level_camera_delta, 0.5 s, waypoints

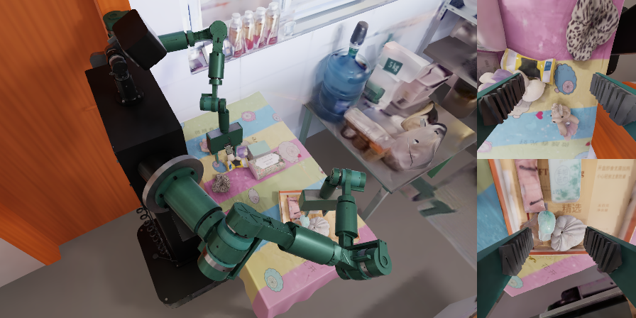R 299 1106 533, 0 100 6, 100 0 3, 62. L -58 1138 827, 0 99 -11, -89 -5 -46, 79. Camera 1230, 0 81 58, 100 0 0

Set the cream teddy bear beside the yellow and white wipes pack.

R502502496500501500501 L515498538508429507501
